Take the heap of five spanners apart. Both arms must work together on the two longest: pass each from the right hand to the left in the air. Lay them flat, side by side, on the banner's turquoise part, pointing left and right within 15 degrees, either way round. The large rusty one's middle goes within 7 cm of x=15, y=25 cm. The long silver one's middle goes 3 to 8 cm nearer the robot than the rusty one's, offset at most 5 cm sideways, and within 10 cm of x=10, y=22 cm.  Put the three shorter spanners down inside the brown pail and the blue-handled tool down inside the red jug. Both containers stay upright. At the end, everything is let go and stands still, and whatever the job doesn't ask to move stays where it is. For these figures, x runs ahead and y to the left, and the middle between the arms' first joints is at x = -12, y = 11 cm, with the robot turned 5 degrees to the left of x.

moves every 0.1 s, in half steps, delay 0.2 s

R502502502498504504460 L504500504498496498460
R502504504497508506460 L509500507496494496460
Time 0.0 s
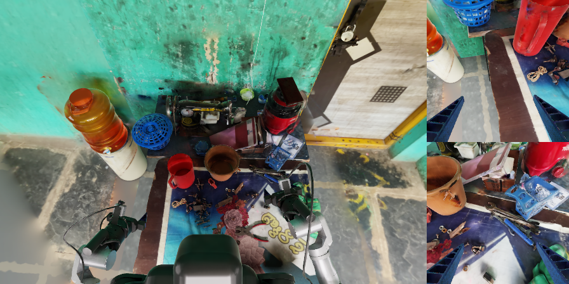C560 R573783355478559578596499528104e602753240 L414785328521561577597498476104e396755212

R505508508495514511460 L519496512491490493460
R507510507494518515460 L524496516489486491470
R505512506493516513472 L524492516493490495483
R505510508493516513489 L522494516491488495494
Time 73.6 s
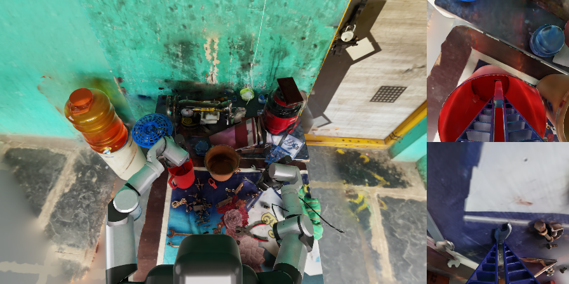C560 R557826372476596514448500414009e575742298 L460788387496595531591490540013e431711310

L504524498
L502524498
L502516498500500500514
L502508498500498500512
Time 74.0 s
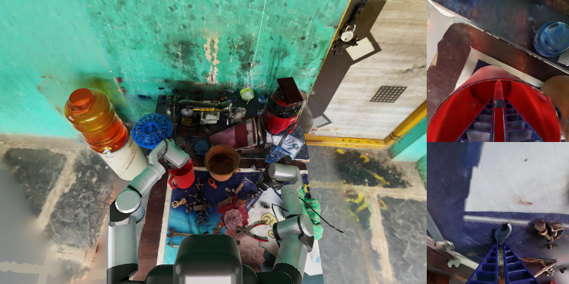C560 R557826372476596514448500414009e575742298 L460793386497595531591490541013e432714310

L504504498500500500508
L504504498
L502504498
L502504498
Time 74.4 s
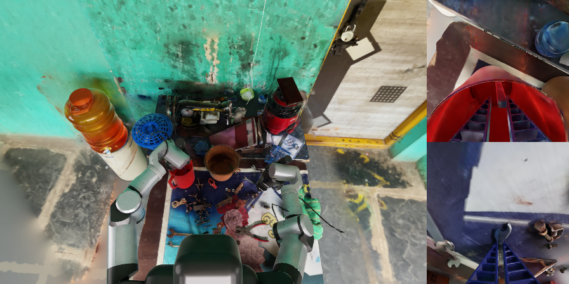C560 R557826372476596514448500414009e575742298 L460795386496595531591490541024e432715310

R500492500 L502492498
R500482500 L502478498
R502478498 L500468500
R502486498 L502476502
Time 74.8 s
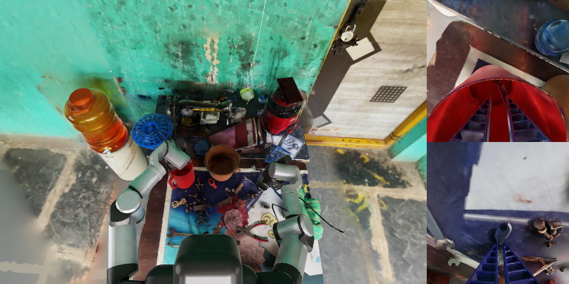C560 R557824372476596514448500414009e575742298 L460794386496595531591491541024e432715310

R500486498 L502478500
R498480498 L502472500
R498476500 L502466500
R498478500 L504468500
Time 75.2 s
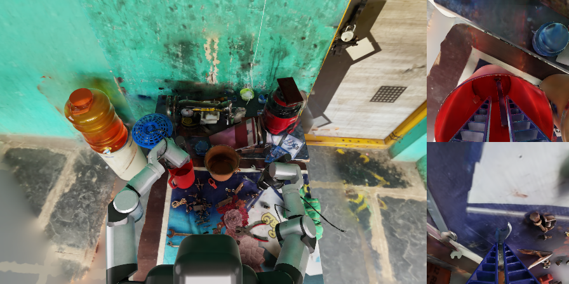C560 R557821372477596514449500414009e577742297 L460789386496595530591491541024e431712310

R498478498 L502468500
R498476498 L502468500
R498476498502498500492 L502468500
R500484500 L504480500
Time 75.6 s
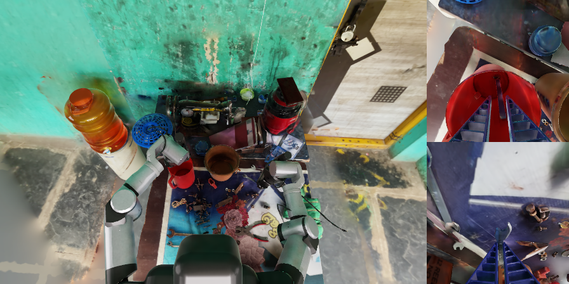C560 R557816372477596514449500414009e579741296 L460783386496595531591491541024e430709310

R494484497500496500492 L500480496
R489478493500496498492 L497474492
R485472496504494498492 L497470492
R487476493504492496492 L499470490
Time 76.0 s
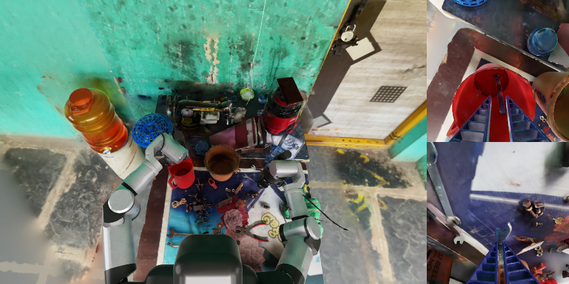C560 R556813372477596514450501413009e580741296 L460779385496595530591491541024e429707310

R489478491502492496492 L499472490
R487476493502492496492 L499470490
R489480493502494496492 L499474492
R487478493502494496492 L497478488500500500536
